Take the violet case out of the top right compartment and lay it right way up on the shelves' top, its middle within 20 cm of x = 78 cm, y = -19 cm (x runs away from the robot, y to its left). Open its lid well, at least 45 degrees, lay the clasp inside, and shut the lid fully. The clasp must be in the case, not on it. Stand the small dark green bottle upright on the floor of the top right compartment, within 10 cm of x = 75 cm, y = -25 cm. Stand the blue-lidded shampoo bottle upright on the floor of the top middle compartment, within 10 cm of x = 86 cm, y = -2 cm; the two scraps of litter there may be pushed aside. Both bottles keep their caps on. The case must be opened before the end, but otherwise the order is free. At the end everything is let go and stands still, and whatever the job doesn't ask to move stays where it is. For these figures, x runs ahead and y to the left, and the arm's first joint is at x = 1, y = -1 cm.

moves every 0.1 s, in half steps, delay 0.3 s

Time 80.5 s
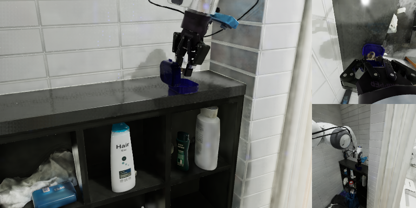C521 R520552448479597507549517415049e604434366

R509500499
R506496498
R503494498
R502492496
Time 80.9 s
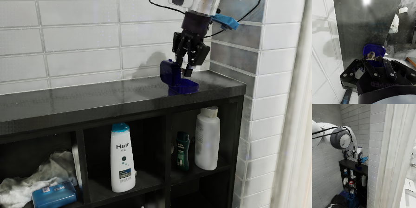C521 R520552449477597509549519415049e604434366

R502492496
R502494496
R501498497
hold
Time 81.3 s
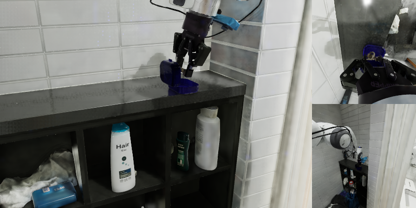C521 R521552449477597509550520416049e604434365

hold
hold
hold
hold
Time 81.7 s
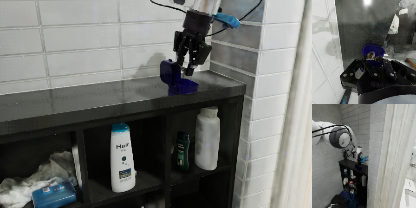C521 R521551448478597510550520416049e604433365

hold
R497512499
R496522500
R494530499
R491534501
R489532502
R490530506
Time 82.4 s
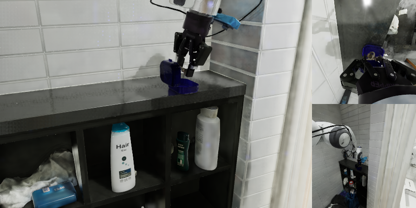C521 R521553448479597509550519416049e604434365

R489528509
R490528511
R489530512
R489524512
